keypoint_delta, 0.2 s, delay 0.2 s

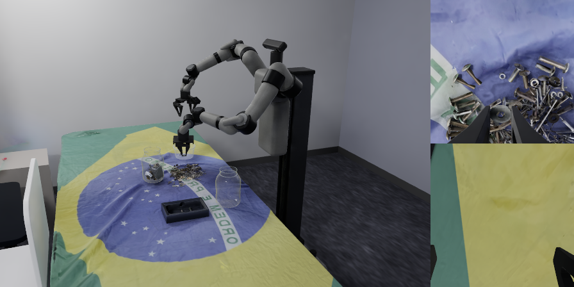R -172 632 2250, 0 100 1, -71 1 -71, 89. L -159 744 1886, -1 98 19, 100 0 6, 16. Camera 822, 0 34 94, 100 0 0

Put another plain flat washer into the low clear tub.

R500500500500501500501500500 L490490599496498513505495523
